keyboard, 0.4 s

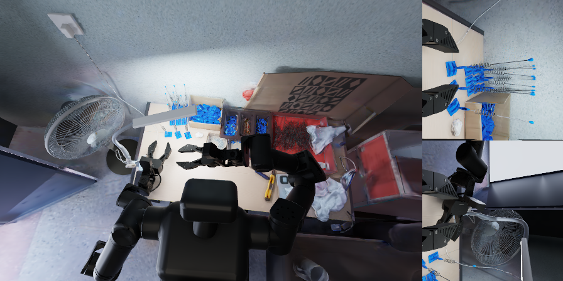R -123 854 230, -88 46 9, 10 0 99, 45. L -257 1068 363, 13 35 93, 99 0 -13, 60. Camera 1157, 1 94 34, 100 -1 0

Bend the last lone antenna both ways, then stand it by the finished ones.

esc
